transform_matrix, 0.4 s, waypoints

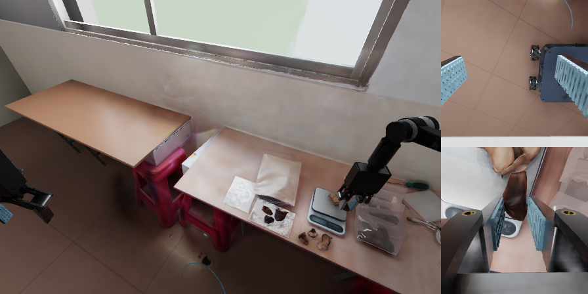R 545 -471 82, 0 0 -100, -20 -98 0, 24. L 364 445 315, -3 1 -100, 1 -100 -1, 84. Base. Camera 107 4 764, 75 -1 -66, -1 -100 0
right matrix: 0.980 -0.201 -0.005 0.545 -0.201 -0.980 -0.002 -0.471 -0.004 0.003 -1.000 0.082; gripper: 0.024
left matrix: 1.000 0.008 -0.027 0.364 0.008 -1.000 0.013 0.445 -0.027 -0.013 -1.000 0.315; gripper: 0.084
base: 0.000 0.000 0.000

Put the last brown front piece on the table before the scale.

right matrix: 1.000 -0.030 -0.002 0.441 -0.030 -1.000 -0.009 -0.427 -0.002 0.009 -1.000 0.057
left matrix: 1.000 0.007 -0.027 0.363 0.007 -1.000 0.013 0.445 -0.027 -0.013 -1.000 0.315
base: 0.000 0.000 0.002
